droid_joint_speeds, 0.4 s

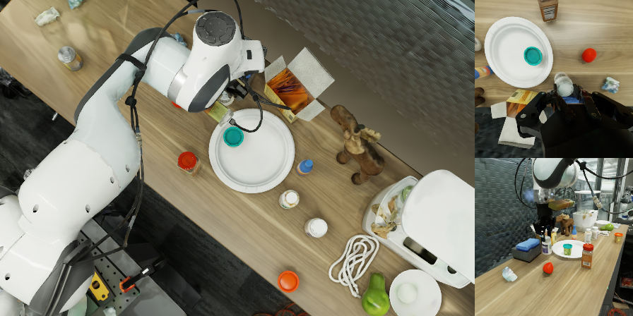R joints 1 27 7 -95 -5 123 2, 673 84 114, 1 -1 -100, -13 99 -1, 39. Camera 451 -186 1212, 11 11 -99, 72 -69 0

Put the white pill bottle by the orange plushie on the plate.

[-0.24, -0.02, -0.09, 0.13, 0.05, -0.15, -0.34, 1.00]
